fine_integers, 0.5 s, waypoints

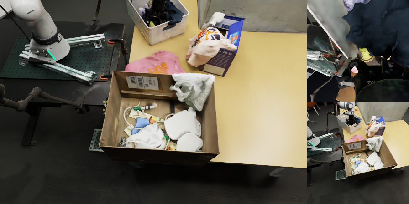R 520 266 130, -17 -35 -92, 96 14 -23, 63. Camera 621 -731 1046, -5 46 -89, 99 10 0
52034,26606,12962,19174,22973,-5904,6349

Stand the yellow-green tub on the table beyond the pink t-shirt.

51722,26334,11380,19216,22942,-5890,6340
